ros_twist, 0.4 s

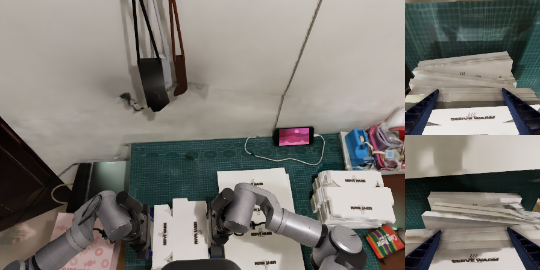R 317 -65 114, 0 23 -97, -100 1 0, 103. L 318 121 115, 0 -22 -98, 100 -1 0, 103. Camera 57 -22 1236, 50 -3 -87, -6 -100 1

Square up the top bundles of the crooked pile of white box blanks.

right_twist: {linear: {x: -0.029, y: -0.009, z: -0.002}, angular: {x: 0.00, y: -0.02, z: -0.15}}
right_gripper: {position: 0.103}
left_twist: {linear: {x: -0.005, y: -0.010, z: 0.000}, angular: {x: -0.02, y: 0.00, z: -0.15}}
left_gripper: {position: 0.103}
